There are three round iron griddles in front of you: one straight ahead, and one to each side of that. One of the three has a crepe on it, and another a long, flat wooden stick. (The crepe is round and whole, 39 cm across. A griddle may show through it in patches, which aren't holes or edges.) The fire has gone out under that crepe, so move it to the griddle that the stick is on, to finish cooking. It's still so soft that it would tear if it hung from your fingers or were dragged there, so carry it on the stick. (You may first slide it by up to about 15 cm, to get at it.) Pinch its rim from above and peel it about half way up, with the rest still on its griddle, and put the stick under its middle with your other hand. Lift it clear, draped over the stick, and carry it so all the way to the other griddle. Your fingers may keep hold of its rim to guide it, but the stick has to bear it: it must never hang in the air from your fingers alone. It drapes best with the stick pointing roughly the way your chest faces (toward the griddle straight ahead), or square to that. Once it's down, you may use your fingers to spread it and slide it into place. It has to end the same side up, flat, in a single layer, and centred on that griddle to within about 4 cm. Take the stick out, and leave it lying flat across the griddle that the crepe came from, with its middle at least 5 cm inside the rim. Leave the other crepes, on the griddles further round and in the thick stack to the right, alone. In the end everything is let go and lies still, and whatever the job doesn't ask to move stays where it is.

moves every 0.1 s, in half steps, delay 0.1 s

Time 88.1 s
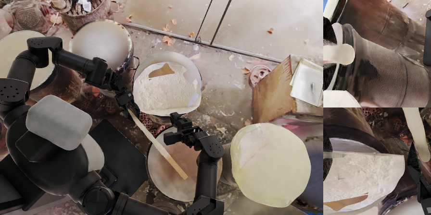C576 R511779311460573555495438578009e523692204 L464790307538563432572526564027e363718365

R498530478494500502492 L504500505
R497530476494500502492 L504500505
R498530478494500500492 L503498503
R496524480
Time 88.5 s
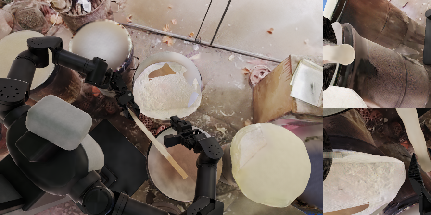C576 R511784308460575553496441580009e523693204 L464790307538563432572526564027e363718365

R496526487494500502492
R497532490494500502492
R496536493492498500492
R496534493492498500492
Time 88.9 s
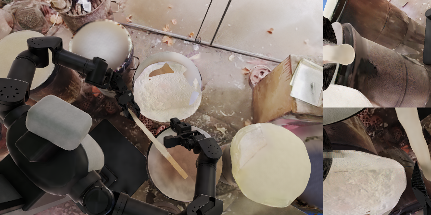C576 R512789306460577551496443582009e523694205 L464790307538563432572526564027e363718365

R496530493494500500492
R495530497494500500492
R495532505494500500492
R496532509494500500492
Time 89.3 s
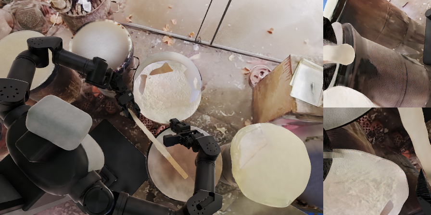C576 R511794306461579548495447584009e524696209 L464790307538563432572526564027e363718365

R496530507494500502492
R496520514
R496512516
R495506518
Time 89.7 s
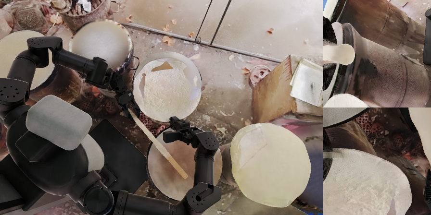C576 R511798310461580546496449586009e524698214 L464790307538563432572526564027e363718365

R496506516
R496504516
R498504515
R499504511
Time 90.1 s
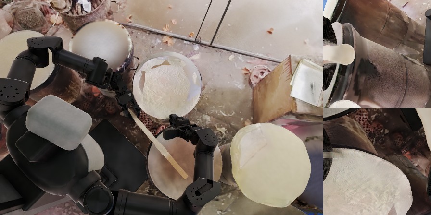C576 R511799313460580545495449586009e524699217 L464790307538563432572526564027e363718365

R498502509
R498502509
R499502511
R498502509
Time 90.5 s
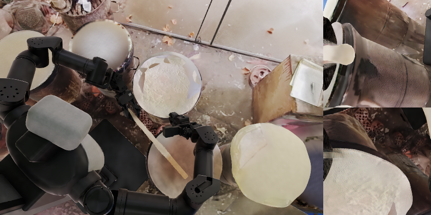C576 R511799315460580545495449586009e524700219 L464790307538563432572526564027e363718365

R498502507
R496502509
R496502509
R498502509
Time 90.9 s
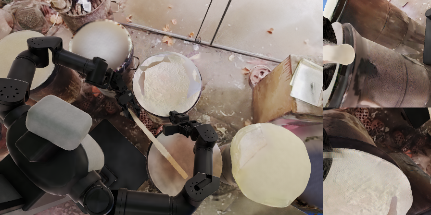C576 R511799317460580545495449586009e524700221 L464790307538563432572526564027e363718365

R498502507
R498502507
R498502507
R498502509
